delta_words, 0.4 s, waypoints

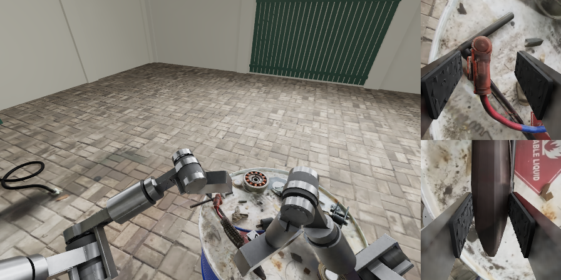R 128 620 291, -10 98 18, 87 0 50, 32. L 26 611 530, 31 88 36, 95 -27 -17, 47. Base. Camera 688, 0 55 83, 100 0 0

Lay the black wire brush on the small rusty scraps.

R right 2 up 2 near 1 tipaway 0 close 32 L up 5 tipaway 0 close 1 B500500500
